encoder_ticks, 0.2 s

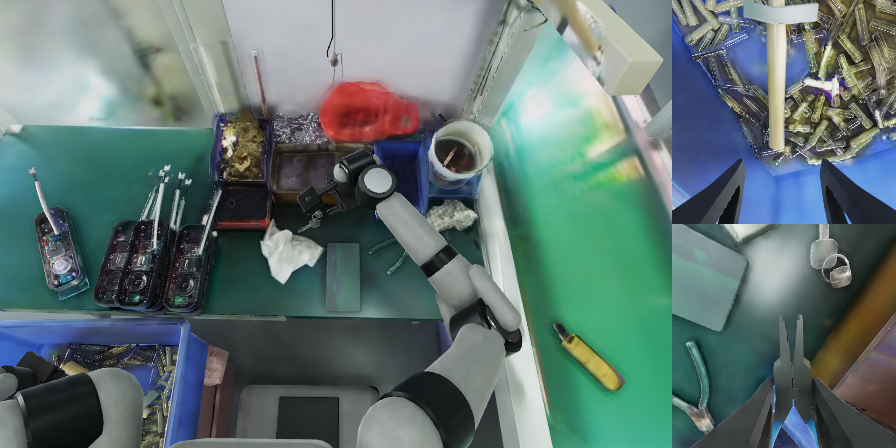R joints -42 33 -36 -102 -39 11 -96, 526 -114 343, 6 2 -100, 88 48 6, 24. L joints -21 131 -63 -123 -30 -24 -19, 134 466 277, 0 1 -100, -91 42 0, 47. Camera 79 -97 1108, 46 1 -89, 1 -100 0
1574,2427,1639,888,1602,2170,950,24,1811,3539,1333,644,1703,1780,1836,47

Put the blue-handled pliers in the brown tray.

1515,2251,1637,1071,1527,2193,974,0,1811,3539,1333,644,1703,1780,1836,48
